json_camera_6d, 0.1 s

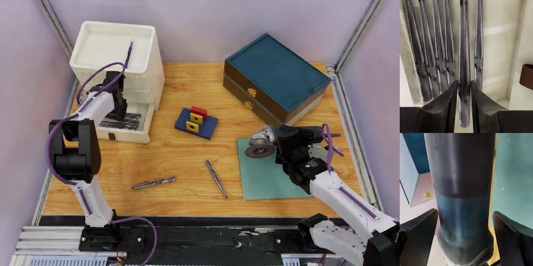R 275 14 943, 30 -39 87, 0 91 40, 71. L -303 -68 1075, -36 13 92, 14 -97 19, 14. Camera 971, -1 -50 -86
{"right": {"position": [0.275, 0.014, 0.943], "rotation": [0.954, 0.117, -0.274, 0.004, 0.915, 0.404], "gripper": 0.071}, "left": {"position": [-0.303, -0.068, 1.075], "rotation": [-0.921, -0.200, -0.335, 0.140, -0.971, 0.195], "gripper": 0.014}}

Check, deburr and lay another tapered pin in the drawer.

{"right": {"position": [0.270, -0.001, 0.936], "rotation": [0.962, 0.145, -0.234, -0.020, 0.884, 0.466], "gripper": 0.030}, "left": {"position": [-0.314, -0.061, 1.091], "rotation": [-0.907, -0.188, -0.377, 0.118, -0.973, 0.200], "gripper": 0.000}}
